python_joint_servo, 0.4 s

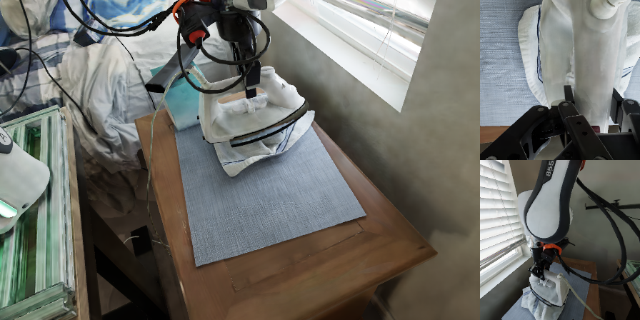R joints -6 16 6 -142 -6 157 15, 475 5 162, 0 1 -100, 17 98 1, 35. Camera 285 -491 534, 18 65 -74, 90 -41 -14
arm.servo_j([-0.105, 0.282, 0.099, -2.470, -0.105, 2.746, 0.270])
arm.gripper.move(0.035)

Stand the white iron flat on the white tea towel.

arm.servo_j([-0.077, 0.374, 0.078, -2.437, -0.143, 2.802, 0.325])
arm.gripper.move(0.000)
